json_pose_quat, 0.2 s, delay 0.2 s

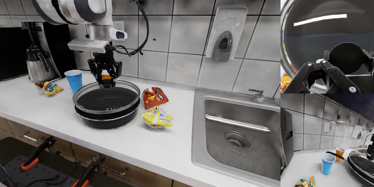R 446 -12 143, 0 0 -100, 2 100 0, 59. Camera 3 -312 370, 84 29 -46, 34 -94 1
{"arm": {"position": [0.446, -0.012, 0.143], "rotation": [0.002, -0.012, -1.000, 0.002], "gripper": 0.059}}

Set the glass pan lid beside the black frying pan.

{"arm": {"position": [0.450, -0.011, 0.160], "rotation": [0.000, -0.008, -1.000, 0.000], "gripper": 0.019}}
